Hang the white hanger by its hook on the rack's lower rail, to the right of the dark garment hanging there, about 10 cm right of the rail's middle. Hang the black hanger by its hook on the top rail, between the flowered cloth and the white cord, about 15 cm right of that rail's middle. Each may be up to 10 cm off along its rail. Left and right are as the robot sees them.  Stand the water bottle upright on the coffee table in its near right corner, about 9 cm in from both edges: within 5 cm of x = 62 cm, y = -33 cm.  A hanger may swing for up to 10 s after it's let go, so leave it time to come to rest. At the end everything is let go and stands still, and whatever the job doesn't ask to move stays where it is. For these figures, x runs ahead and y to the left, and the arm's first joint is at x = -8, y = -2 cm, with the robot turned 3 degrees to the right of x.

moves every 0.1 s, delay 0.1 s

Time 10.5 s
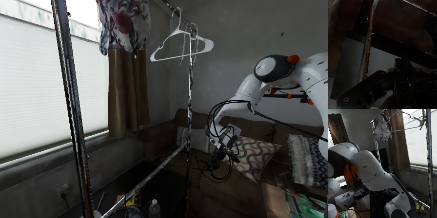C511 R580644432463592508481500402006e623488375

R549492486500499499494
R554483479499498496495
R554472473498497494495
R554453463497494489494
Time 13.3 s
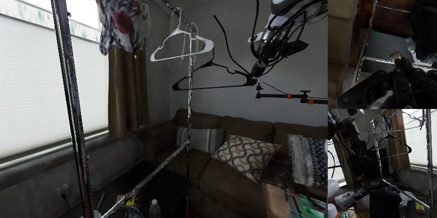C511 R601493391475595516455504411006e635467269

R460408496500514508495
R457410500499513507494
R454411503499512506494
R451422509498509505494
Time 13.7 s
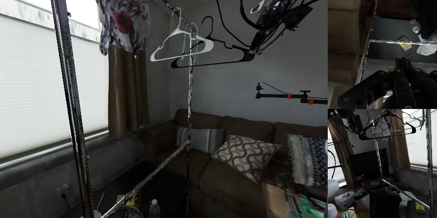C511 R592466389472593524442504418006e634464275

R449433514498507504494
R449454522497504503494
R450471527497502503495
R452486530496501502495
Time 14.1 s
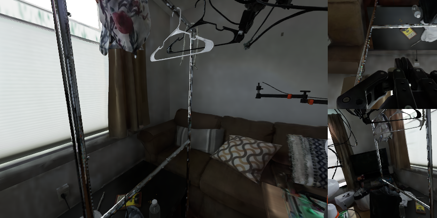C511 R579451393472592527437504422006e630459286

R453494531497500502494
R459497528498500502495
R465497524
R472498519
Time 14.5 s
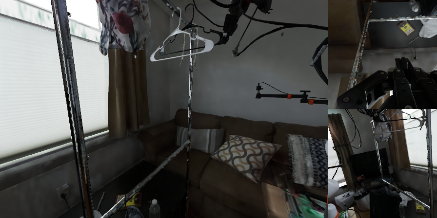C511 R568451401472593524437501422006e627457297

R476500515
R482505509
R486511505
R490516502
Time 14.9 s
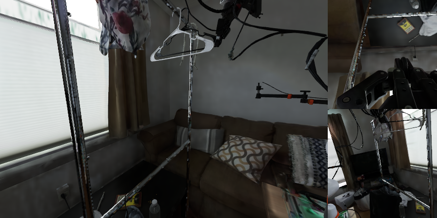C511 R564453405471593524438501422006e626456301

R493521499
R496524496
R498524493
R499518492
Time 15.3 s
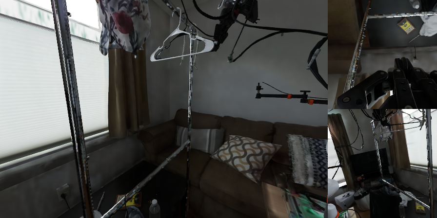C511 R563459407471593523437500422006e627456300

R499511492
R499506493
R498503494
R497503496
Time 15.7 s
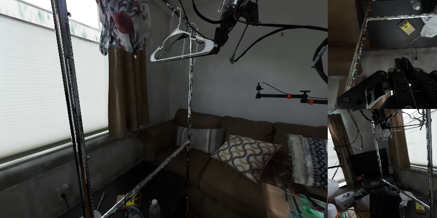C511 R564461405472593523436500423006e627457297

R497503496
R498502496
R499501497
R499500498
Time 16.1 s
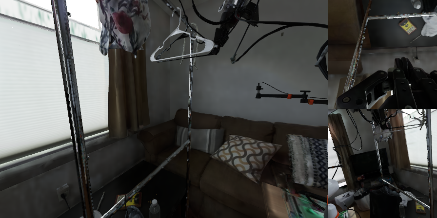C511 R563461405471593525436501423006e628457295

hold
hold
hold
hold
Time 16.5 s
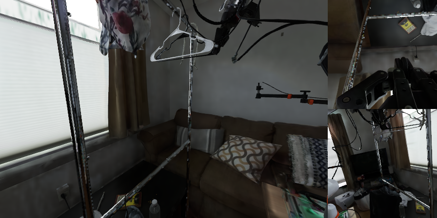C511 R563462404471592525437501423006e628457294

R499499501499500500530
R500499501499500500530
R500499501499500500529
R500499501499500500519
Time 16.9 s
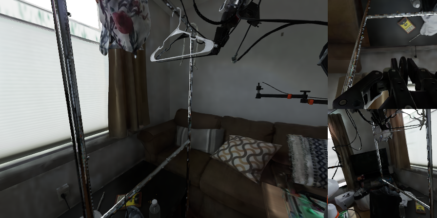C511 R563461404470592525437500422026e628457294

R500500500500500500509
hold
hold
hold
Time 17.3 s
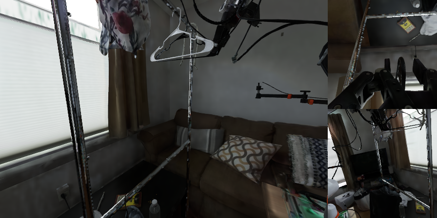C511 R563461404470592525437500423036e628457294

hold
hold
hold
hold
hold
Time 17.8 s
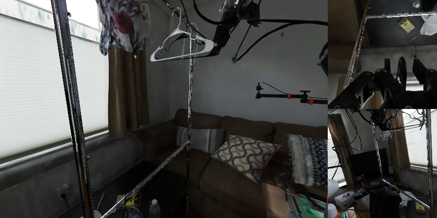C511 R563461404470592525437500422036e628457294

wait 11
R509500493500500499540
R517500486500500499540
R528502477499500499540
R538504469499500500537
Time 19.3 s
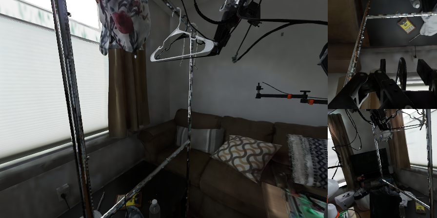C511 R565461403470592524437501422058e629458292

R539520465499499500527
R536535464499499500518
R529560464499498499509
R523578466499497498500
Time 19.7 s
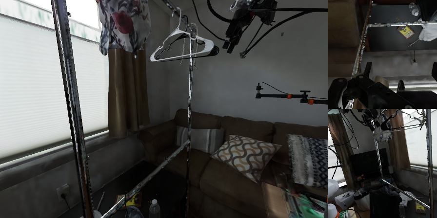C511 R575467395471593522438500421085e633461283

R514591472499496498500
R509598475498496497500
R503600479498497495500
R498599482497497494500
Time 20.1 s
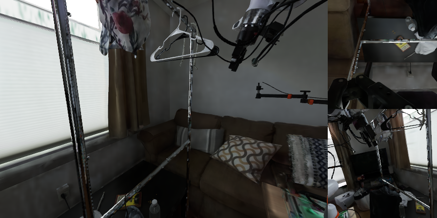C511 R577493389474595517442498419085e636465273

R493597485497497492500
R490595488497497491500
R488593490497497490500
R486592492497497489500
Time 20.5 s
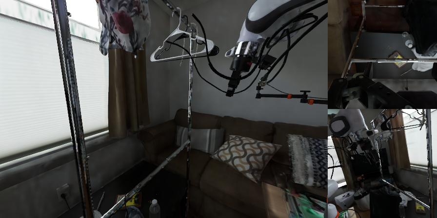C511 R574522384481598510445498417085e637466271

R484591494496498489500
R482591495496498488500
R479590497495499489500
R477589498495499489500
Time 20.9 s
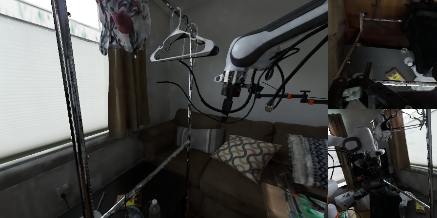C511 R569550382491600504449499414085e633463278

R474589499496498490500
R472589500497497492500
R468588501499495494500
R465588501500494497500
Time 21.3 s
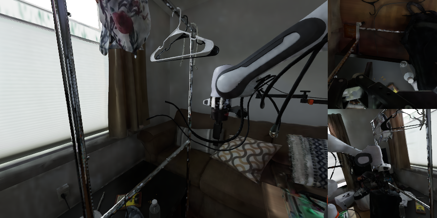C511 R561576381499600500453499412085e625458296

R461587501501493500500
R458587501502492503500
R455583501502491506500
R454580501502491508500
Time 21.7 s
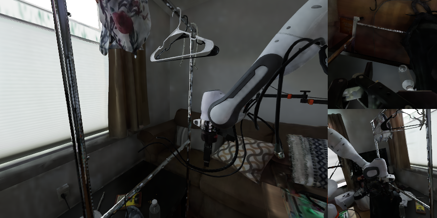C511 R551601382498600503463502407085e615458320

R449579501502490512500
R445579503503489515500
R442580506503487519500
R441581507503486521500
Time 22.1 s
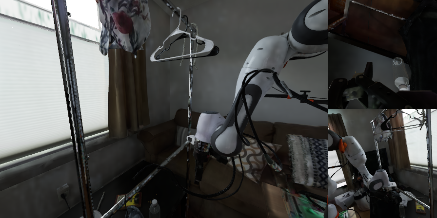C511 R537622382482598506476502403085e604469345

R440578508502485523500
R440576510502483524500
R442571512502482525500
R443567513502483527500
